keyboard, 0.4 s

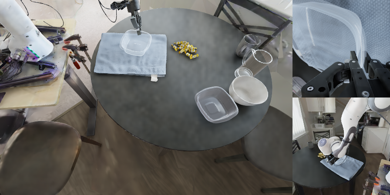R -37 585 745, 23 83 -51, 23 46 85, 16. Camera 659, 1 89 45, 100 -1 0

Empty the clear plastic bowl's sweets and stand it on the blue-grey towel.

> f2 x16
